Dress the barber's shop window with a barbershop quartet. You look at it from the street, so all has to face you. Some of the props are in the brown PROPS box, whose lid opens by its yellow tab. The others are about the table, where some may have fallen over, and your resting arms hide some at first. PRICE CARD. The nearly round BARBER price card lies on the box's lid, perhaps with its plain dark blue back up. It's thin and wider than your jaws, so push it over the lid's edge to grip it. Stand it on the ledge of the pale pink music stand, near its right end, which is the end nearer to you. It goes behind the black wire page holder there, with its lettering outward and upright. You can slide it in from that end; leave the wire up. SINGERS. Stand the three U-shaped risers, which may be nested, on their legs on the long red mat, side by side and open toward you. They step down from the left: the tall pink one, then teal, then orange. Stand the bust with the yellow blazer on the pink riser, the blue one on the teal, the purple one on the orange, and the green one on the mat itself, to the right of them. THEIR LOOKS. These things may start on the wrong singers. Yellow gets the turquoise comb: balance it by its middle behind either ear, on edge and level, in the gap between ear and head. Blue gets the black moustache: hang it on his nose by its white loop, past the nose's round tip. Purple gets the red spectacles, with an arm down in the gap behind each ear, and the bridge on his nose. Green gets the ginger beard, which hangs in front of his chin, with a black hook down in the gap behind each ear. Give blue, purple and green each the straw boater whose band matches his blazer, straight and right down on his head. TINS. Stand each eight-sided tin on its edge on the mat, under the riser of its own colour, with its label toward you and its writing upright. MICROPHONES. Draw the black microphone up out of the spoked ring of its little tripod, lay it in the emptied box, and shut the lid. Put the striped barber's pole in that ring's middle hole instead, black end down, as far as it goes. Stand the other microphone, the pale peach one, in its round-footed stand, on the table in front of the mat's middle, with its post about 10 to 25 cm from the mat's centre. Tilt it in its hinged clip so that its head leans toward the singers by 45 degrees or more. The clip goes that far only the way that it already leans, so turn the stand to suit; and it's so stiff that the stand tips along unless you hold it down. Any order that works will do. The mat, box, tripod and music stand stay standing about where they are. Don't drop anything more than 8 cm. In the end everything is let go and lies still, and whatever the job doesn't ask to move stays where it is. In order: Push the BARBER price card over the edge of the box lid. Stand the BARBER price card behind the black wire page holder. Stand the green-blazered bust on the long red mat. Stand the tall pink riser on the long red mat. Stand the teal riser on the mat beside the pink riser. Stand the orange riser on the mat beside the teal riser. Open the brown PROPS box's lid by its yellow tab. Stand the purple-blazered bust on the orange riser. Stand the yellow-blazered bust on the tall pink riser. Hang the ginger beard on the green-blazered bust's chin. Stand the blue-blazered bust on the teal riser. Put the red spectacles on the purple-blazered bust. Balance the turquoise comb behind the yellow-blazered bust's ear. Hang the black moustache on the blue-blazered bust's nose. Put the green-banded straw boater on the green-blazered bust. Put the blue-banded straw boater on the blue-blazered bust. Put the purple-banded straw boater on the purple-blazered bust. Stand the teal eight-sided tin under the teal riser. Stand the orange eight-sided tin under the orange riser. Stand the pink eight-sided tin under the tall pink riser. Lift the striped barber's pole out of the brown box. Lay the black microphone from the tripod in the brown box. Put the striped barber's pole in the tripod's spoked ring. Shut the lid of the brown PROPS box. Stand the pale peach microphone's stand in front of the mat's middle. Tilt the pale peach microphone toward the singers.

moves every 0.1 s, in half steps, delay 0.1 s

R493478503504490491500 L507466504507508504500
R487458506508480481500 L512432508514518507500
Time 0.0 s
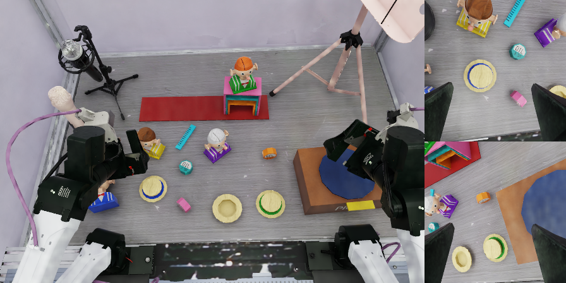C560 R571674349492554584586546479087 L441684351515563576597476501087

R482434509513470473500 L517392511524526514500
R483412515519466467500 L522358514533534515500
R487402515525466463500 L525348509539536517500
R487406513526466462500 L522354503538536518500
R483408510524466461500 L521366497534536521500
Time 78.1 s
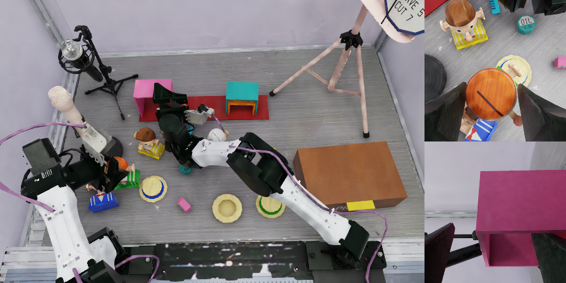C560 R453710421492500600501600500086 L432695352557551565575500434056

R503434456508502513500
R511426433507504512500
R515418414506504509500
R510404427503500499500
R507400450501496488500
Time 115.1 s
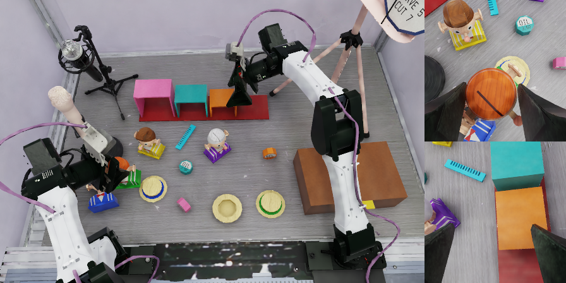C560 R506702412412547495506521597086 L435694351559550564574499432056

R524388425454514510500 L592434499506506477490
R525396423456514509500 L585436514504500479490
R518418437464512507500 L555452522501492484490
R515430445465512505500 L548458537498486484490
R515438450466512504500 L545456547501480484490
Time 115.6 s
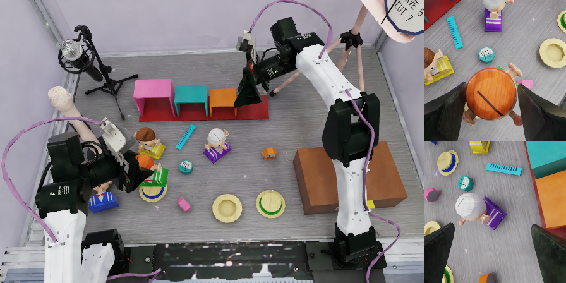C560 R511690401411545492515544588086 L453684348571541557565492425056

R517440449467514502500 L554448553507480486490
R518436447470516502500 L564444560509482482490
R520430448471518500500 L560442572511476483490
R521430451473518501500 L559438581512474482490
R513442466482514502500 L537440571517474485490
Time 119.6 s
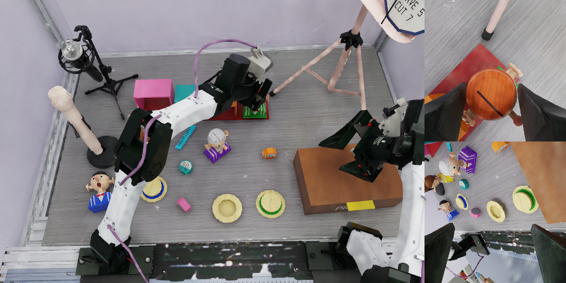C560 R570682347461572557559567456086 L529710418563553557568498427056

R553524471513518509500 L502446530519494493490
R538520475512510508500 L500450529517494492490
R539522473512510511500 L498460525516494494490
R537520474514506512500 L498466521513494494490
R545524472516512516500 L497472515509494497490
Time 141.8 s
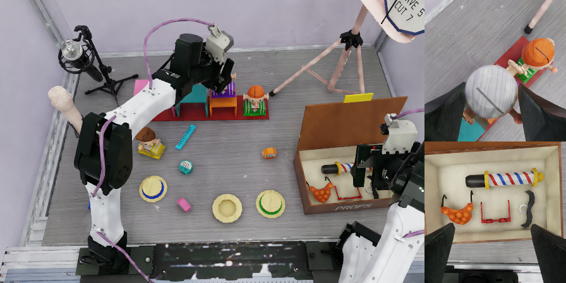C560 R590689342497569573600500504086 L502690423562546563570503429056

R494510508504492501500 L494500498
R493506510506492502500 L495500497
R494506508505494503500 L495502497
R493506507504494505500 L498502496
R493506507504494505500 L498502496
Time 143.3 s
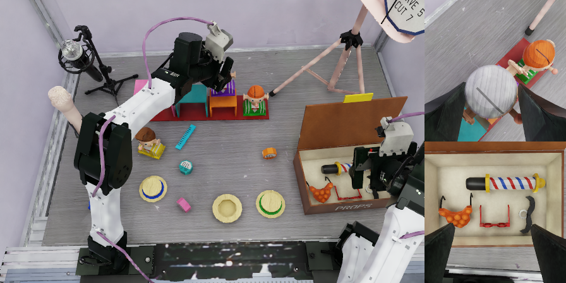C560 R590690343495567574600499508086 L502690423562546564570503429056

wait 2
L500506500
L500508500
L500506500
L504518498
L509528497499502502490
L509538497
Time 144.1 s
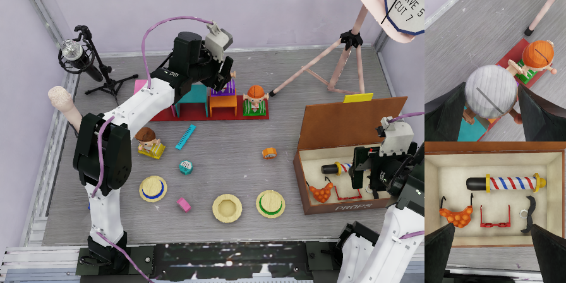C560 R590690343495567574600500508086 L502690423562546563570503429056

L509536501
L507530507
L509526511503500499490
L511524512
L512524511
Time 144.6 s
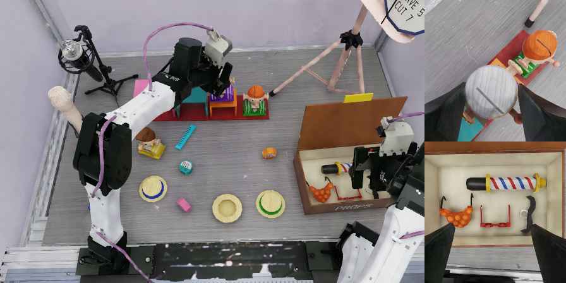C560 R590690343495567574600500508086 L501694422562547563570502429056

L509532511502500501490
L509540508
L509542508
L509540508
L511536509
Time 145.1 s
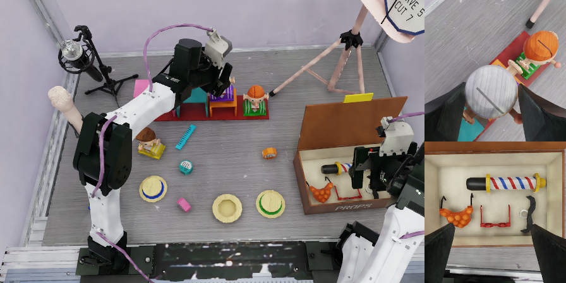C560 R590690343495567574600500508086 L501695422562547563571503429056

L511534509
L511534509
L510534507
L508530503
L506518499
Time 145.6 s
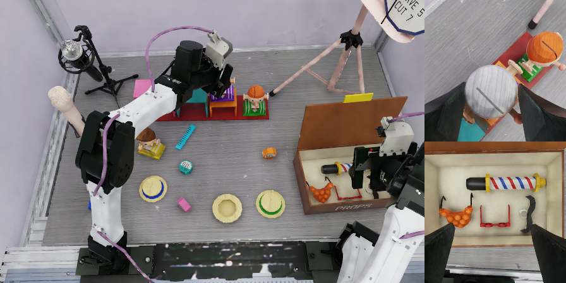C560 R590690343495567574600499507086 L502697423561546564571503429056

L504504498
L502504497
L499504497
L499504497
L499504497
L499504497
L499504497
L499504497
L499504497
hold
hold
hold
hold
L499504497
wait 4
R481522499489496502493 L499502497499502502531
R462546499478490504493 L499502497499502502531
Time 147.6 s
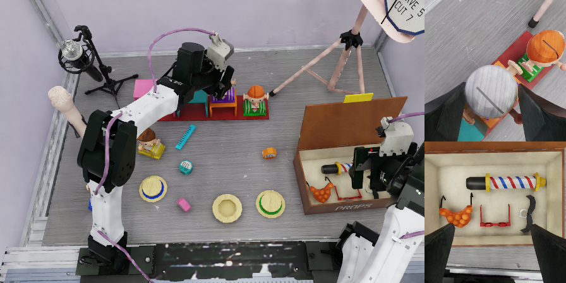C560 R590691343495567574600499508085 L502698423562546564571504429056

R463546497478492504494 L499502497499502502530
R467556499473498504500
R470558502470502502500
R473550504474502502500
R474550507476502500500 L498472499
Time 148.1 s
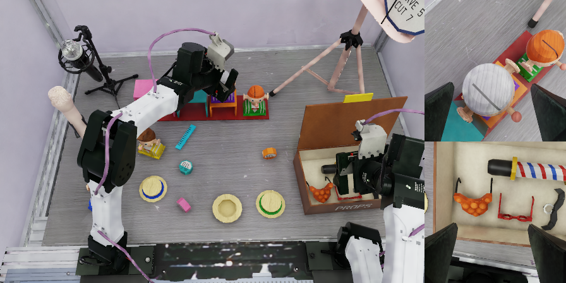C560 R579701342484578560598505520079 L502698423562546563570504429085

R481546511478506500500 L498442499
R477544513481504499500 L497422501500498500500
R474540514483502501500 L486404486504492498500
R480534515486504500500 L470404463504486498500
R484524516493504500500 L460414449503482499500
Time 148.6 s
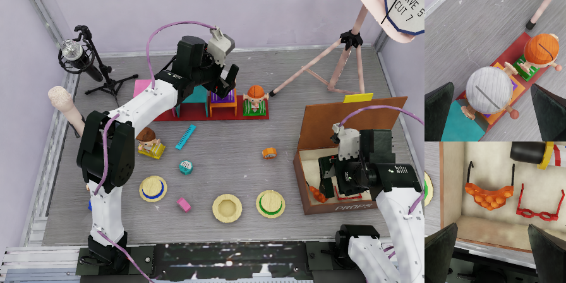C560 R573710341481588544597509523079 L502693423561548563570504429085

R492514516497506501500 L446428437503474499500
R497506515503506499500 L436450433501470498500
R502500516503506499500 L427478429498466499500
R503498514506504499500 L444484455498470499500
R504498512504504501500 L443480459501468496500
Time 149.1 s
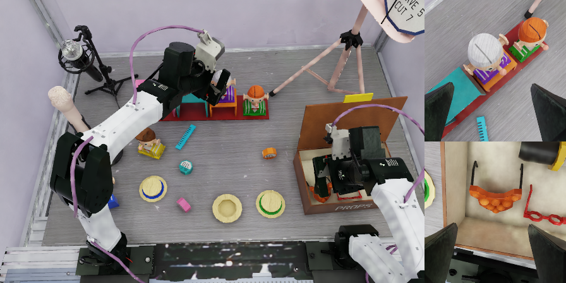C560 R571713341481590539597511523079 L493685409555548568576505435085

R502498511506504499500 L440476460503466495500
R502500511 L427484444502462494500
R503500507 L444474462504470493500
R502500504 L441468465507468493500
L436476467506464492500
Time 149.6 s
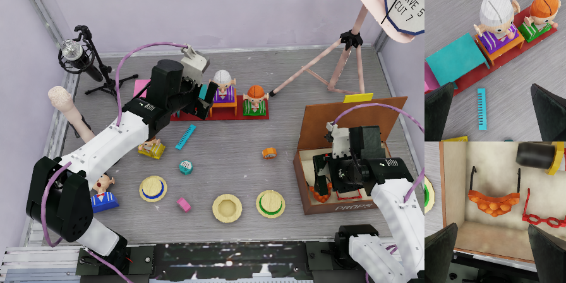C560 R571713343481589541597510521079 L484684399545549575584505446085

L420492451503458492500
L439486466506466492500
L432482472507462490500
L425490476505458489500
L414502471502456489500
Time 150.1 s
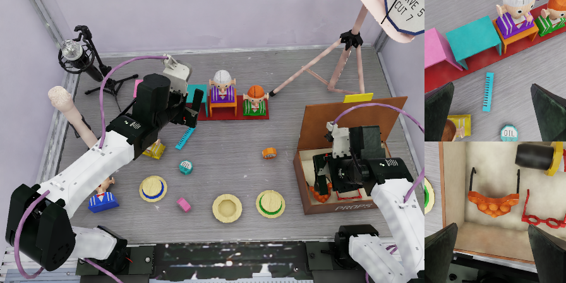C560 R571713343482589542597510521079 L472683390532546583592504462085

L402500473503448485500
L399500475505444482500
L414504488503452485500
L414514495503448485500
L417516502503446485500
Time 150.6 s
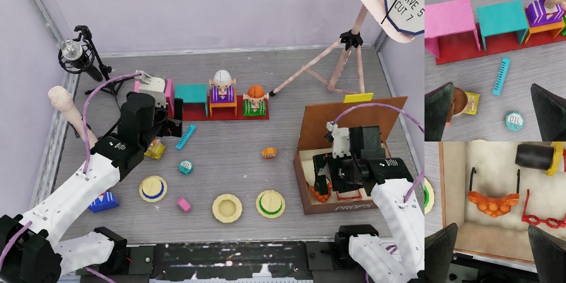C560 R571713343482589542597510521079 L459684384517543588598498482085

L416526506502440482500
L417524512505436482500
L434518516508440484500
L447518518509442487500
L454524518508446488500
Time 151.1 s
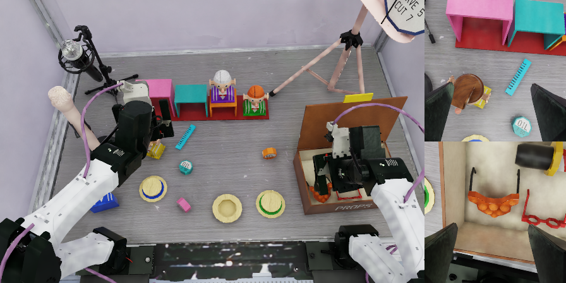C560 R571713343482589542597510521079 L450690384497544590599492507085

L460526517508446491500
L463530512509452494500
L467528509509460497500
L467526507508466498500
L472512505508472498500
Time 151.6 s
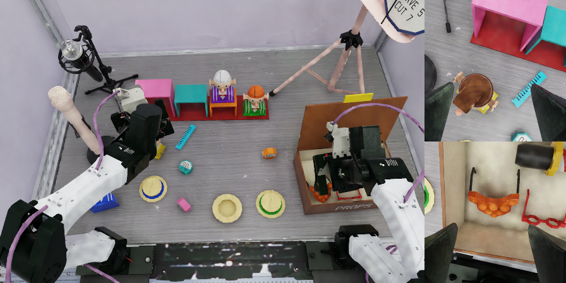C560 R571713343482589542597510521079 L446697386479544587595490528085

L475506505508478498500
L477506506508482498500
L475510505507484500500
L473514504506486499500
L471514504506486499500
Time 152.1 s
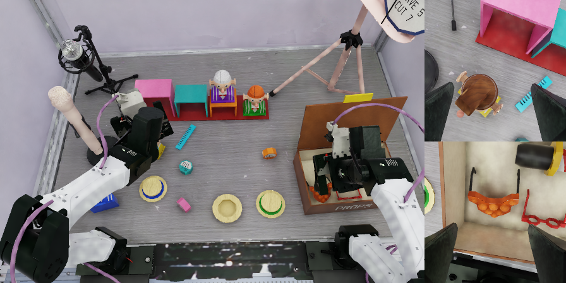C560 R571713343482589542597510521079 L444700386475543587594489533085

L473512504506486499500
L475506505504488501500
L479502505504488501500
L479500505504488501500
L479502503503488499500
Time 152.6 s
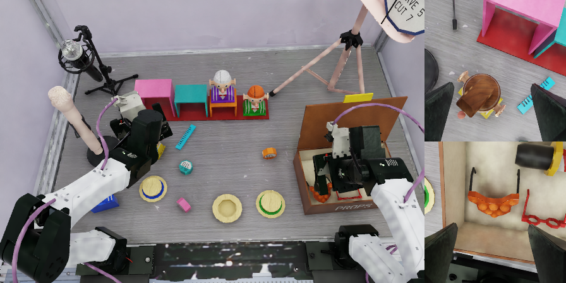C560 R571713343482589542597510521079 L443701386474542587594488533085

L479502503502488501500
L477502502502488501500
L480502501502490501500
L486500500502492501500
L493500500
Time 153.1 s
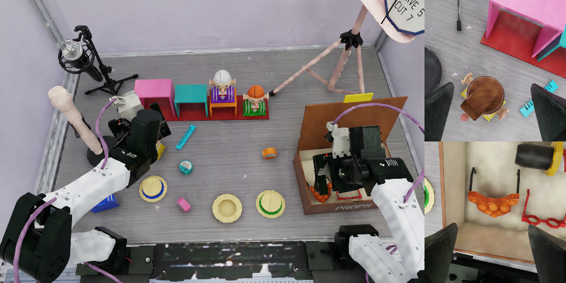C560 R571713343482589542597510521079 L441702386471542586592489537085

hold
hold
hold
hold
hold
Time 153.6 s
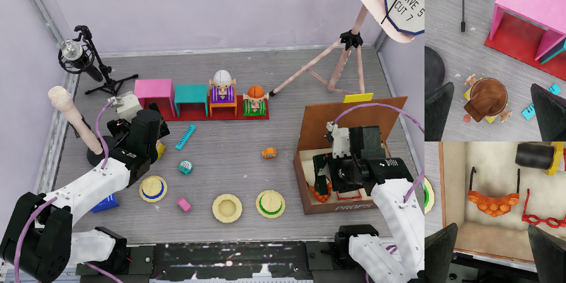C560 R571713343482589541597510521079 L440702386469541586592489538085

L504522501493502503500
L506540499488502507500
L506550499484502509500
L505548496486502507500
L502536497488500507500
L501528498489500505500
L501524498492500504500
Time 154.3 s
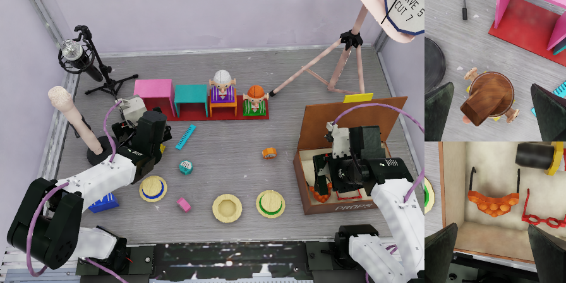C560 R571713343482589541597510521079 L440711386467547582592497539085

L501518498493500503500
L501516498493500503500
L504516498493500503500
L502518497493500503500
L503512499
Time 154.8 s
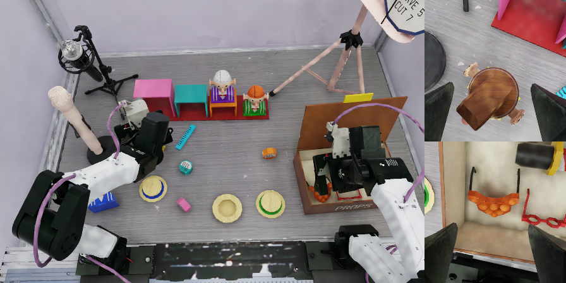C560 R571713343482589541597510521079 L440715386466550579592500540085

L503504499
hold
L503498499
L503496499
hold
L503496499
L503498499
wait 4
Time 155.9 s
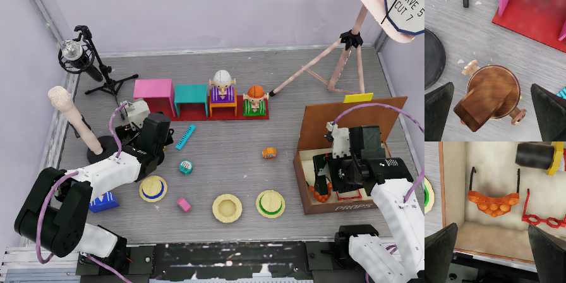C560 R571713343482589541597510521079 L440716385466551579592501539085

L502496501
L501496503
L502494504
L502494504
L502494504
L502494504
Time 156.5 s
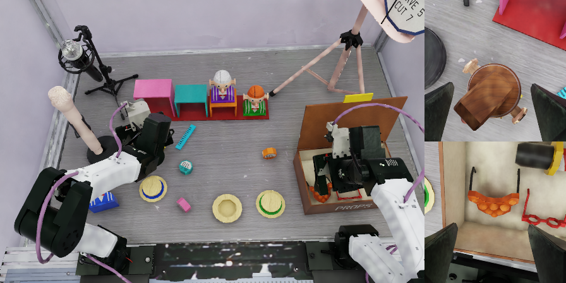C560 R571713343482589541597510521079 L440716385466551579592501539085

hold
hold
hold
hold
hold
L500500500500500500460
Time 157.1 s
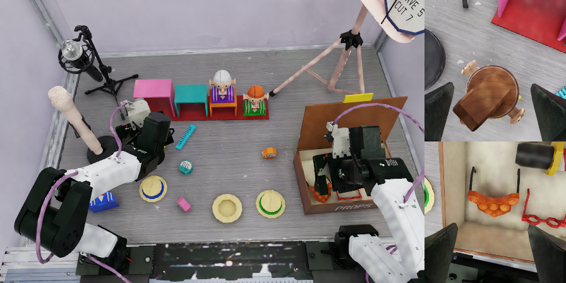C560 R571713343482589541597510521079 L440715386466551579592501539085

L500500500500502500460
L500500500500502500460
L500500500500500500460
L500500500500500500460
L500500500500502500460
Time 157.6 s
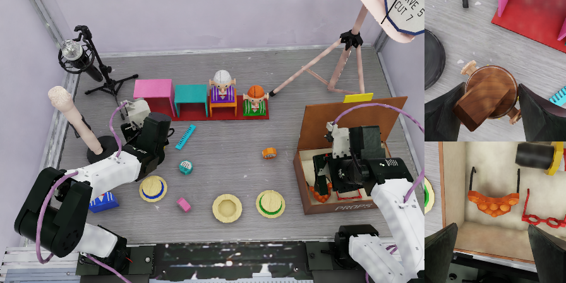C560 R571713343482589541597510521079 L441715386466551579592501539056

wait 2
L500484500505500496490
L501466503511500495490
L498432513516496491490
L498398525522494488490
L499370548519488489490
L503350567518482491490
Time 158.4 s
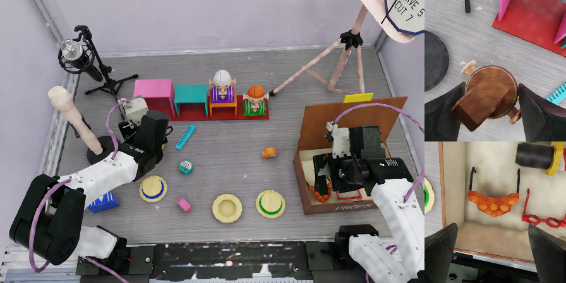C560 R571713343482589541597510521079 L441707387466549580592498539056

L500348579513476492490
L491364578506470494490
L483396575498466499490
L478414572494464501490
L477434571496462499490
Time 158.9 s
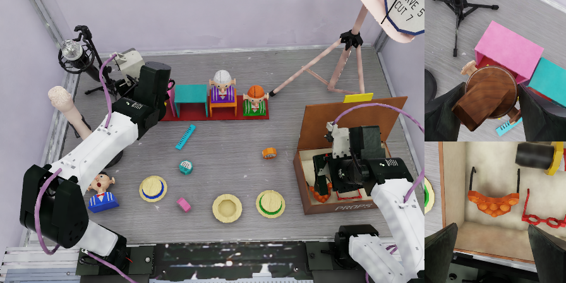C560 R571713343482589541597510521079 L445680405460546579586490550056

L476446568497464501490
L474462550499468502490
L473480544499470502490
L474490538499472502490
L475492541502472501490
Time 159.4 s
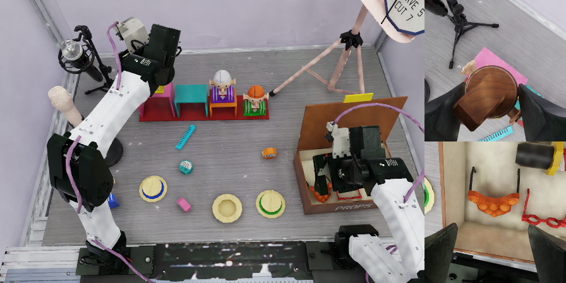C560 R571713343482589541597510521079 L445674417450549571578492561056

L475494537503474502490
L476492522505480503490
L475494512504484505490
L476494508504486505490
L476496510505488503490
